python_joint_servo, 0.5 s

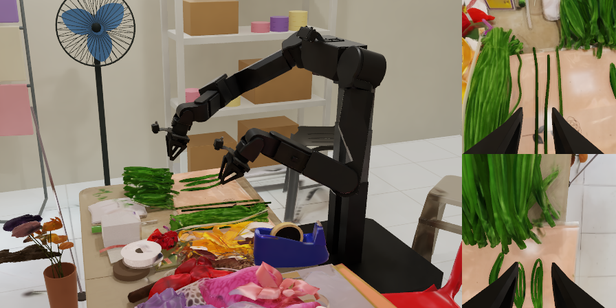R joints -56 27 72 -82 -62 -53 67, 546 -174 120, 34 -3 -94, -4 -100 2, 37. L joints 17 -18 -34 107 18 30 -73, 447 121 130, 61 -15 -78, -15 -99 7, 33. Camera 985 1688 821, -32 -88 -34, -94 34 0
right.servo_j([-0.976, 0.480, 1.250, -1.435, -1.087, -0.924, 1.171])
right.gripper.move(0.037)
left.servo_j([0.305, -0.305, -0.590, 1.875, 0.312, 0.527, -1.276])
left.gripper.move(0.033)

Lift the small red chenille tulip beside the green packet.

right.servo_j([-1.059, 0.356, 1.206, -1.139, -1.113, -0.795, 1.102])
right.gripper.move(0.038)
left.servo_j([0.314, -0.410, -0.560, 1.945, 0.325, 0.509, -1.278])
left.gripper.move(0.034)
